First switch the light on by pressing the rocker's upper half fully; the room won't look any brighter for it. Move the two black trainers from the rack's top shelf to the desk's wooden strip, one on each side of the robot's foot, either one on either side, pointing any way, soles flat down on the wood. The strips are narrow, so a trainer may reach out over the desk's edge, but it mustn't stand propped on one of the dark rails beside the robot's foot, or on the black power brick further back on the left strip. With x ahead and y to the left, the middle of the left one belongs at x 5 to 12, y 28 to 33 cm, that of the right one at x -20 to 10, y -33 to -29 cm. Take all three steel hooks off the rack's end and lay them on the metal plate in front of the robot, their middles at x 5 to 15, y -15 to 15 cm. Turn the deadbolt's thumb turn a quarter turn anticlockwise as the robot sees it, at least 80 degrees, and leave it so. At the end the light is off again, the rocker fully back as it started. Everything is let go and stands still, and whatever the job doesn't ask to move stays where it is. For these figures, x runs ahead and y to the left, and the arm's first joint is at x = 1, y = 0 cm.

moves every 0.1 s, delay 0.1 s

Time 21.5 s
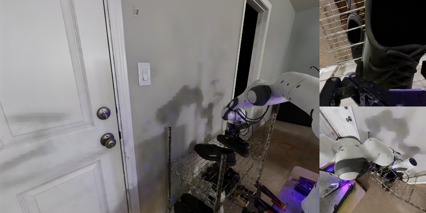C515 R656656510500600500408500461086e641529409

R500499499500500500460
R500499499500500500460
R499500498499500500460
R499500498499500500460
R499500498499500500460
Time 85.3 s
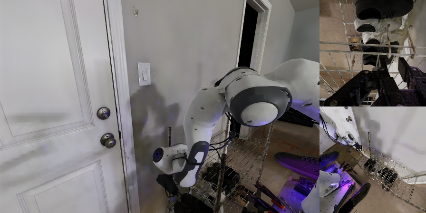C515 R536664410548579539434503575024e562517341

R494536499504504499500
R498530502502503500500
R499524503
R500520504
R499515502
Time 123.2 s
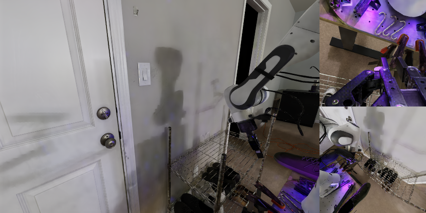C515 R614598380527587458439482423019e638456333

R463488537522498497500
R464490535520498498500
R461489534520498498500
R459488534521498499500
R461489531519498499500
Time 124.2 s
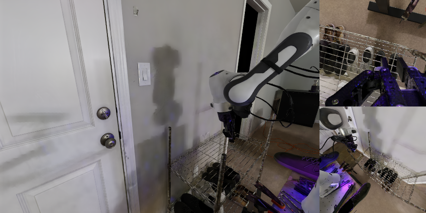C515 R590587397531595502440520422019e639456326

R453490519517497504500
R450489516517496505500
R448489515517496506500
R449490513515496506500
R447490510515496507500
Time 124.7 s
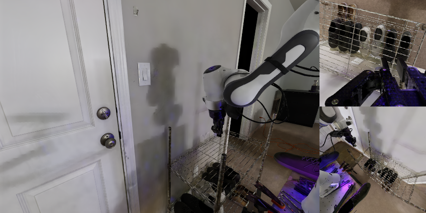C515 R575581402526594523441534427019e638456324

R444490508515495508500
R444491506514495508500
R442492503513495509500
R441493501512494509500
R440495500512494510500
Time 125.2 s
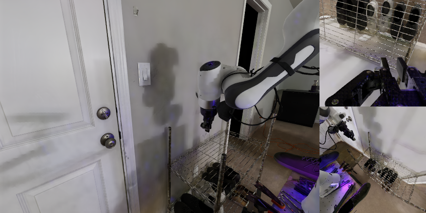C515 R560574404517589542440543432019e636456323

R438496498511493510505
R437497495511493511505
R435497493510493511500
R448501494506494509500
R448502492505493509500
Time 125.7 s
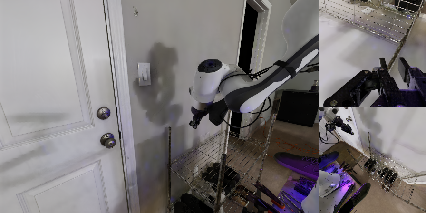C515 R544568403505582557439548437024e634457323

R445501491506492510500
R439500488507491511500
R447503488505492509500
R446503486504492509500
R443502486505492510500
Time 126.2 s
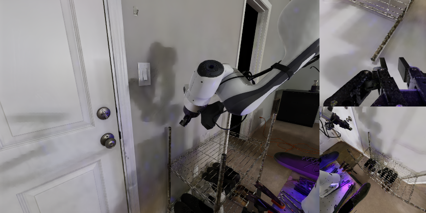C515 R530564402493574567437549439024e631457324

R438501484506491511500
R446505485504492509500
R445505484503492509500
R444504484504492509500
R439502483506491510500
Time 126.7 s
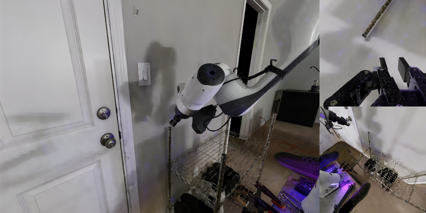C515 R516559398480564574435548441024e627457327

R448505485504492508500
R448506484505493508505
R446505484505493508505
R441504482507492509500
R449507484504493507500
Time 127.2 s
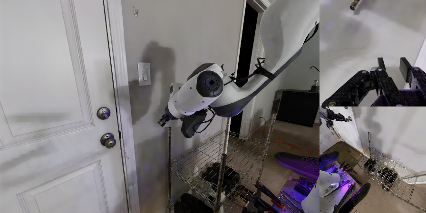C515 R501554395467552579434546441029e621458331

R448508483504493507500
R446508483505493508500
R441506482507492509500
R450510483504493506500
R449512482504493506500
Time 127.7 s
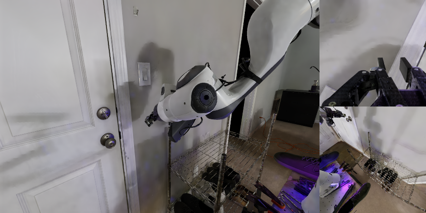C515 R487549392456538581432545442029e614461334

R447510483505492507500
R442508481507492508500
R450513483504493506500
R449514482504493506500
R447514482505492507500
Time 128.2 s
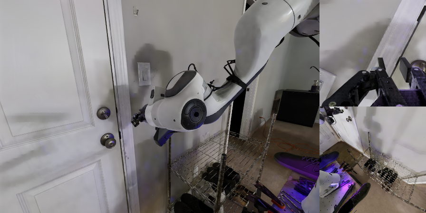C515 R473544388447523582431544443029e606464338

R444512482506492507500
R451516483504493505500
R454518485503494504506
R459519487503494503506
R462520488503495503505
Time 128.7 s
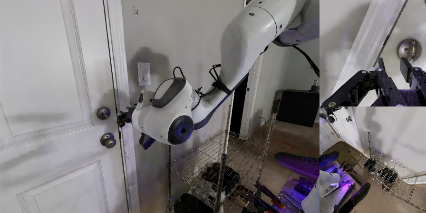C515 R459539384441509580430542443032e598469340

R466521489502495502500
R469523490501495501500
R473523490500496500500
R476524491500496500500
R477524491500496499500
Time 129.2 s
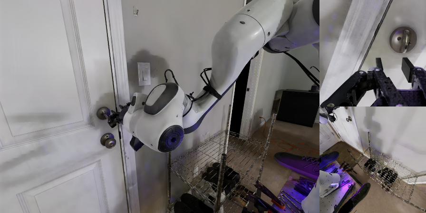C515 R452537382438501578429541443035e593473342

R478524490500496499500
R478524491500496499500
R480525491500497499500
R483527492499497498500
R486528492499497497500
